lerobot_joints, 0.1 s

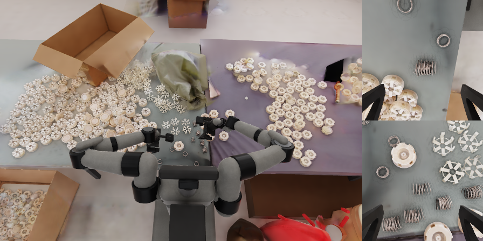R joints -60 56 -76 -104 32 15 -40, 407 -84 141, 3 59 -80, 100 -6 0, 89. L joints -55 72 -74 -141 -6 59 -58, 306 182 154, 0 0 -100, -100 -1 0, 89. Camera -188 19 1233, 52 1 -85, 3 -100 0
{"right_j1.pos": -59.7, "right_j2.pos": 56.3, "right_j3.pos": -76.2, "right_j4.pos": -104.0, "right_j5.pos": 32.1, "right_j6.pos": 14.7, "right_j7.pos": -40.2, "right_grip.pos": 99, "left_j1.pos": -54.5, "left_j2.pos": 72.4, "left_j3.pos": -74.5, "left_j4.pos": -140.7, "left_j5.pos": -6.0, "left_j6.pos": 58.6, "left_j7.pos": -57.6, "left_grip.pos": 99}

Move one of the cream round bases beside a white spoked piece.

{"right_j1.pos": -60.5, "right_j2.pos": 56.2, "right_j3.pos": -77.3, "right_j4.pos": -103.5, "right_j5.pos": 32.1, "right_j6.pos": 15.6, "right_j7.pos": -39.4, "right_grip.pos": 99, "left_j1.pos": -54.5, "left_j2.pos": 72.4, "left_j3.pos": -74.5, "left_j4.pos": -140.7, "left_j5.pos": -6.0, "left_j6.pos": 58.6, "left_j7.pos": -57.6, "left_grip.pos": 99}
